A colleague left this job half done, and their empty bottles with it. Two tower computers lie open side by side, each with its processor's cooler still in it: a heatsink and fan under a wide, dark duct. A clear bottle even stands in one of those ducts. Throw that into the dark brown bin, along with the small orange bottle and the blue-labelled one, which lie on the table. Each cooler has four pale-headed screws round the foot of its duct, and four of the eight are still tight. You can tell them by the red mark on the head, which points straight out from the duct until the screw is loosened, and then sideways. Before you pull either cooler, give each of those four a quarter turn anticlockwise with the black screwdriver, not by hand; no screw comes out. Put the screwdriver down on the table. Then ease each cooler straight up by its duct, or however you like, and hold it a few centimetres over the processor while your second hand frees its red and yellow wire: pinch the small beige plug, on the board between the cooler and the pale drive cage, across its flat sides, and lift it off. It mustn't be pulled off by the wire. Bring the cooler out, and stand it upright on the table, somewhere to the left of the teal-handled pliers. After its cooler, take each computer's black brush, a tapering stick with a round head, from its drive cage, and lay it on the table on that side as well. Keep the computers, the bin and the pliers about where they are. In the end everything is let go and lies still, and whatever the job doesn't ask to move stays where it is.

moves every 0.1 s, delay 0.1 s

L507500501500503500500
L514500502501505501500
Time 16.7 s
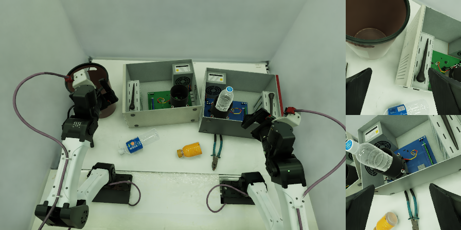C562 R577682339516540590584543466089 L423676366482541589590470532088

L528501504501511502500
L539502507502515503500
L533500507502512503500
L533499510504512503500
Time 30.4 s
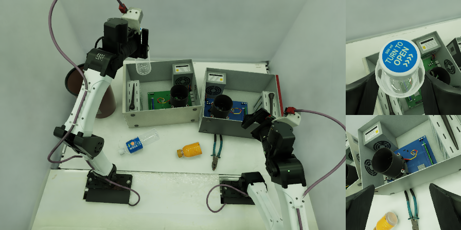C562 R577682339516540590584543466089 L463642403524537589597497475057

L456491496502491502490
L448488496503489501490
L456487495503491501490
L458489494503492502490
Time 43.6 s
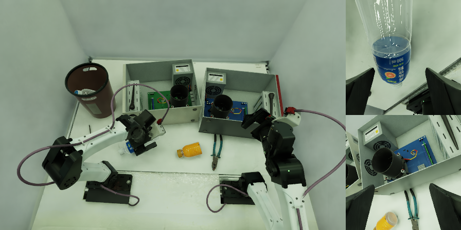C562 R577682339516540590584543466089 L456736335509598517548511413080

L508523518506500495500
L507517516506499495500
L507508514505499495500
L505504512504499496500
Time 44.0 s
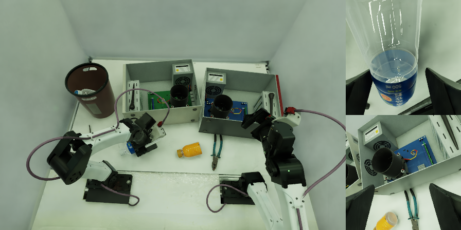C562 R577682339516540590584543466089 L456744337510598519547512413080

L504501510503499497464
L502501507502499498464
L501501506502499498475
L501501506502499498490
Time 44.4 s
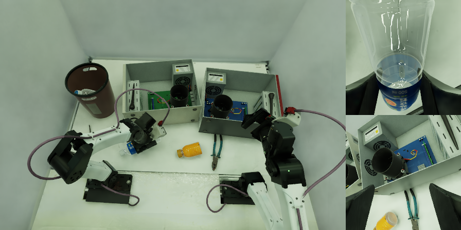C562 R577682339516540590584543466089 L457744338512597520547512413055

L501501505502499499490
L501500504502499499490
L501492502
L502484501
L503466498
L504448496
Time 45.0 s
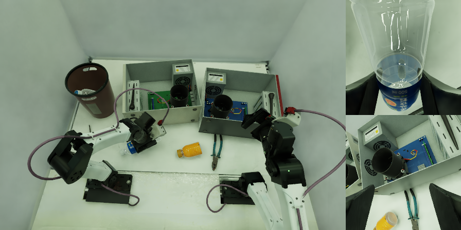C562 R577682339516540590584543466089 L457744339512597521548512413055

L505443496
L503449494
L497470488498499502490
L494484487496498503490
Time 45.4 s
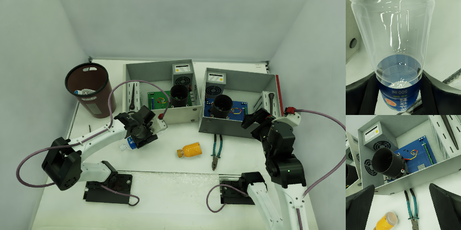C562 R577682339516540590584543466089 L460731340516596524548514413055

L495489490497498502490
L498488494
L500488497
L501488498
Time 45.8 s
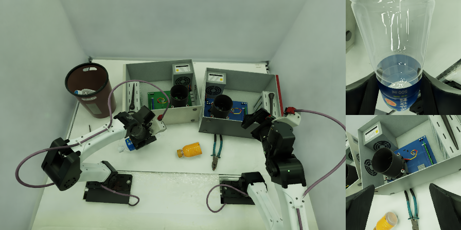C562 R577682339516540590584543466089 L458730338513597521548512413055

L502489499
L501492499
L500496499
hold
